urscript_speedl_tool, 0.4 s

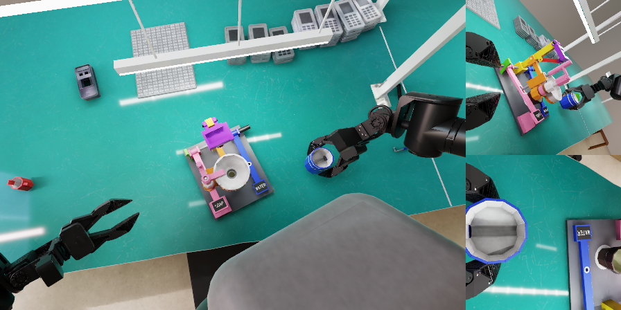R 257 811 199, -45 87 -21, -41 1 91, 64. L -267 710 53, 79 28 54, 37 48 -79, 36. Camera 861, 0 96 27, 100 0 0

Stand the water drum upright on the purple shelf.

speedl(in_tool([0.000, 0.000, 0.001, 0.00, 0.00, 0.00]), a=5) # right
rq_move(193) # right
speedl(in_tool([0.000, 0.000, 0.000, 0.00, 0.00, 0.00]), a=5) # left
rq_move(154) # left
